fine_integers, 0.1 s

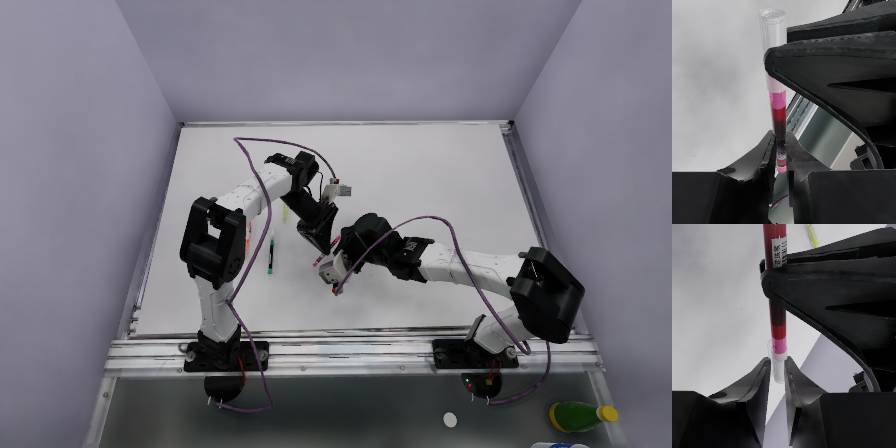R 274 13 122, 46 61 -64, 39 52 77, 13. L 237 60 119, -35 -62 -70, -48 -52 70, 9. Camera -167 45 951, 49 -1 -87, -1 -100 0
27430,1295,12197,8295,24967,11633,1332,23704,5950,11931,22228,-7883,-1755,883

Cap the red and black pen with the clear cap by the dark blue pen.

27136,1555,12178,8123,25056,11803,2676,24188,5732,12122,22105,-7970,-1476,0
